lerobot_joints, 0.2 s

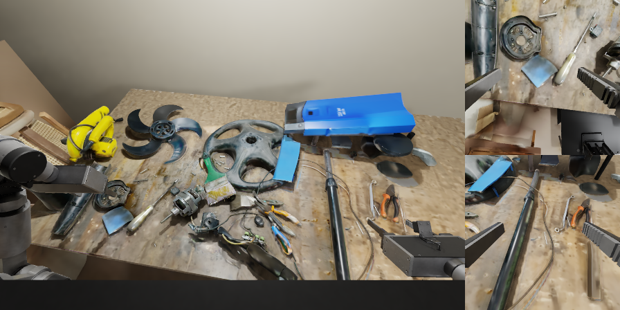R joints 64 -69 -68 -138 28 65 2, 395 -411 173, 77 -2 -63, -2 -100 2, 92. L joints -109 -84 108 -133 -8 132 -22, 481 398 183, 30 0 -95, -1 -100 -1, 92. Torso joints 577. Base. Camera 144 1 731, 66 1 -75, 0 -100 -1
{"right_j1.pos": 64.0, "right_j2.pos": -69.3, "right_j3.pos": -67.9, "right_j4.pos": -137.8, "right_j5.pos": 27.6, "right_j6.pos": 64.7, "right_j7.pos": 2.1, "right_grip.pos": 100, "left_j1.pos": -108.9, "left_j2.pos": -84.3, "left_j3.pos": 107.7, "left_j4.pos": -132.9, "left_j5.pos": -7.6, "left_j6.pos": 132.3, "left_j7.pos": -21.9, "left_grip.pos": 100, "t1.pos": 577.0, "forward.pos": 0.0, "left.pos": 0.0, "turn_left.pos": 0.0}

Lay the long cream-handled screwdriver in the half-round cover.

{"right_j1.pos": 64.0, "right_j2.pos": -69.3, "right_j3.pos": -67.9, "right_j4.pos": -137.8, "right_j5.pos": 27.6, "right_j6.pos": 64.7, "right_j7.pos": 2.1, "right_grip.pos": 100, "left_j1.pos": -108.9, "left_j2.pos": -84.3, "left_j3.pos": 107.7, "left_j4.pos": -132.9, "left_j5.pos": -7.6, "left_j6.pos": 132.3, "left_j7.pos": -21.9, "left_grip.pos": 100, "t1.pos": 577.0, "forward.pos": 9.7, "left.pos": -3.4, "turn_left.pos": -0.1}
